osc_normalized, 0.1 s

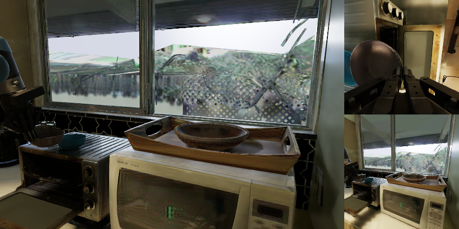R 423 151 356, 30 4 -95, -95 -11 -30, 4. Camera 25 -595 546, 86 48 -16, 49 -87 1

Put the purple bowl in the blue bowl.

[0.063, 0.018, 0.010, 0.000, 0.000, 0.000, 0.99]
